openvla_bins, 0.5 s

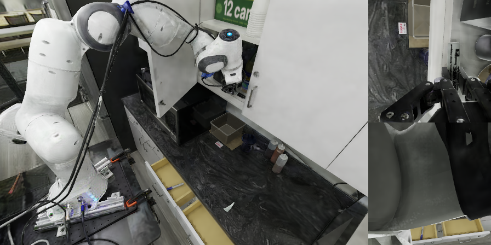R 250 -160 928, 27 42 87, 69 -71 13, 16. Camera 1036, -1 -74 -67

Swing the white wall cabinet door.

92 123 96 140 121 133 0
